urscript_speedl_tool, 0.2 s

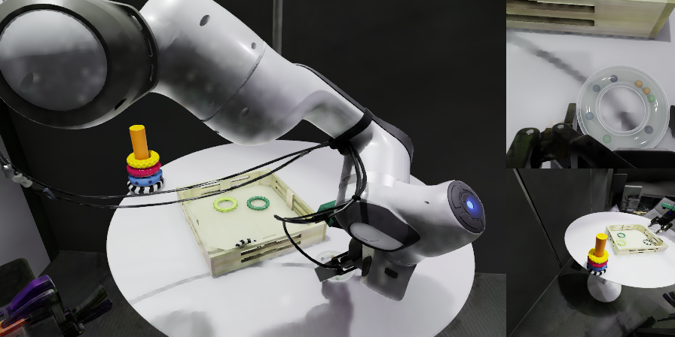R 171 515 521, -28 81 52, 88 1 47, 88. Camera 522, 0 47 88, 100 0 0

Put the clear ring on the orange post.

speedl(in_tool([0.002, 0.000, 0.001, 0.00, 0.00, 0.00]), a=5)
rq_move(0)
